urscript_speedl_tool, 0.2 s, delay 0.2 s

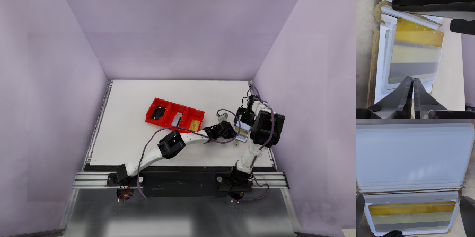R 434 937 504, 14 98 12, 89 -7 -45, 86. L 379 944 452, 81 42 41, 52 -84 -17, 0. Camera 969, 0 86 52, 100 0 0

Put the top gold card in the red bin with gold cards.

speedl(in_tool([-0.002, -0.001, 0.007, 0.00, 0.00, 0.00]), a=5) # right
rq_move(6) # right
speedl(in_tool([0.002, -0.001, -0.002, 0.01, 0.01, -0.01]), a=5) # left
rq_move(255) # left
